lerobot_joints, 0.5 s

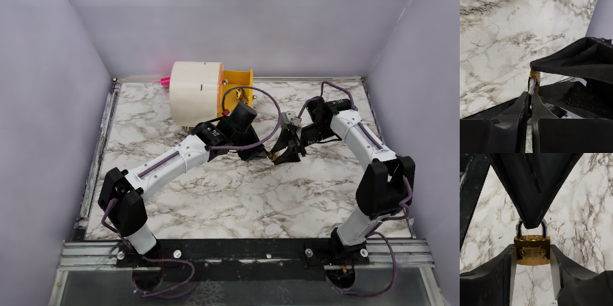R joints 12 98 83 -77 -67 -88, 264 -102 198, -21 90 -38, 98 20 -8, 37. L joints -48 95 86 -36 8 -70, 264 -66 215, 36 -60 -72, 18 -71 68, 5. Camera -154 49 962, 49 -1 -87, -1 -100 0
{"right_j1.pos": 12.2, "right_j2.pos": 97.8, "right_j3.pos": 82.5, "right_j4.pos": -76.6, "right_j5.pos": -66.9, "right_j6.pos": -87.8, "right_grip.pos": 41, "left_j1.pos": -48.0, "left_j2.pos": 95.2, "left_j3.pos": 85.5, "left_j4.pos": -36.2, "left_j5.pos": 7.8, "left_j6.pos": -70.4, "left_grip.pos": 6}

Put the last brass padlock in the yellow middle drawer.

{"right_j1.pos": 12.0, "right_j2.pos": 97.5, "right_j3.pos": 82.0, "right_j4.pos": -76.5, "right_j5.pos": -67.5, "right_j6.pos": -87.9, "right_grip.pos": 0, "left_j1.pos": -47.5, "left_j2.pos": 93.7, "left_j3.pos": 84.7, "left_j4.pos": -35.7, "left_j5.pos": 8.6, "left_j6.pos": -70.0, "left_grip.pos": 0}
